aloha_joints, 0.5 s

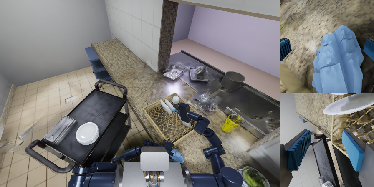R joints 152 -71 52 102 40 -75 -69, 581 -248 290, 73 49 -47, -41 -25 -88, 40. L joints -104 -120 160 -77 -30 56 61, 241 -241 76, -14 -85 -51, -78 41 -47, 91. Camera -94 40 1181, 70 3 -71, 1 -100 -3
[-1.821, -2.096, 2.795, -1.351, -0.519, 0.977, 1.070, 0.99, 2.646, -1.247, 0.909, 1.781, 0.704, -1.314, -1.205, 0.44]

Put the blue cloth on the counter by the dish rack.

[-1.821, -2.083, 2.776, -1.470, -0.502, 1.079, 1.027, 1.00, 2.649, -1.243, 0.913, 1.776, 0.714, -1.315, -1.211, 0.43]
